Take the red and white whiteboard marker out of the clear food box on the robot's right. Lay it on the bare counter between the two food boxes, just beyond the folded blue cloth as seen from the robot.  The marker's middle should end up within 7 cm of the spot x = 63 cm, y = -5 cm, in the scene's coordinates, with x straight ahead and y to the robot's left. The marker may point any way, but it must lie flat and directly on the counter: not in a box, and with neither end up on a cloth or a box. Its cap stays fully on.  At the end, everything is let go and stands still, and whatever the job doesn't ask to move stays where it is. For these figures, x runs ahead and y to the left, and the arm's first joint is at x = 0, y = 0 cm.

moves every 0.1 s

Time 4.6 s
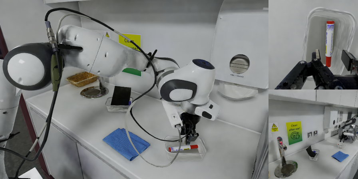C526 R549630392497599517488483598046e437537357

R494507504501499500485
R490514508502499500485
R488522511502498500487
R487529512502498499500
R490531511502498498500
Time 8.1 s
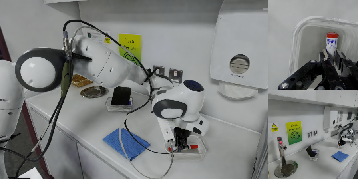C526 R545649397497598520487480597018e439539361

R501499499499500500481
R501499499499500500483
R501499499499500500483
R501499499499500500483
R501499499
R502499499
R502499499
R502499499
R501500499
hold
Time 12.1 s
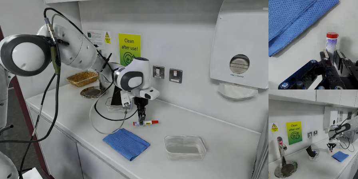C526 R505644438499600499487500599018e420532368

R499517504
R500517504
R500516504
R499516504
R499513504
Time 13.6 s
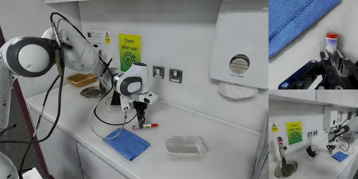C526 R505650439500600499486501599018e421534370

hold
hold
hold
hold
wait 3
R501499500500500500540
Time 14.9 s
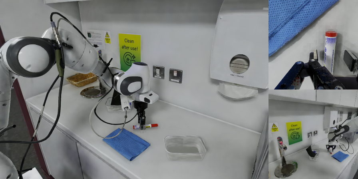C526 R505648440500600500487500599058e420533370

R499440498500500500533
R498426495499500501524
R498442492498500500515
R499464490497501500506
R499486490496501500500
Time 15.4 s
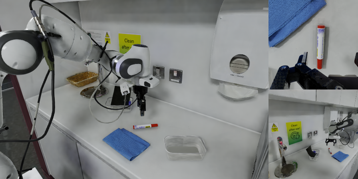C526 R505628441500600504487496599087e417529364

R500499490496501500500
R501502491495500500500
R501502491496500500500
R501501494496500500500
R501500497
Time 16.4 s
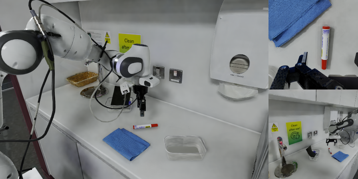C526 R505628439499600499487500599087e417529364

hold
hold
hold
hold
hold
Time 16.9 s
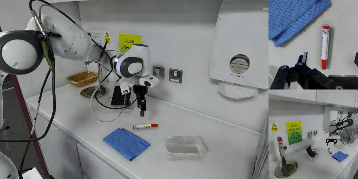C526 R505628439500600499487501599087e417529365

hold
hold
hold
hold
hold
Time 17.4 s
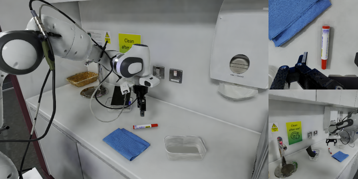C526 R505628439500600499487501599087e417529365

hold
hold
hold
hold
hold
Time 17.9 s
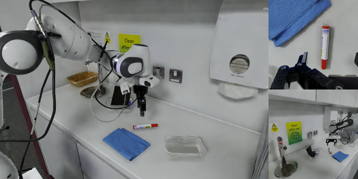C526 R505628439500600499487501599087e417529365

done
